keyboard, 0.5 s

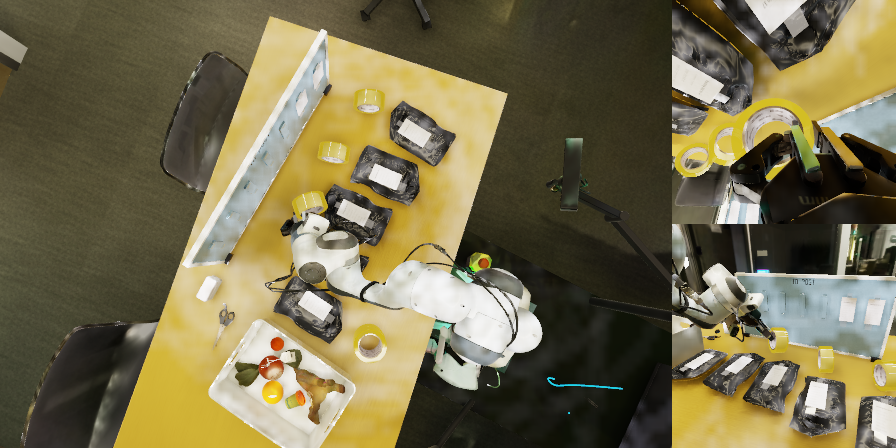R -123 1314 116, -19 84 51, -95 -2 -32, 23. Camera 1432, 0 100 7, 100 0 0

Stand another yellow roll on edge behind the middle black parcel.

> a16 f31 w35 i7 q1 j1 x22
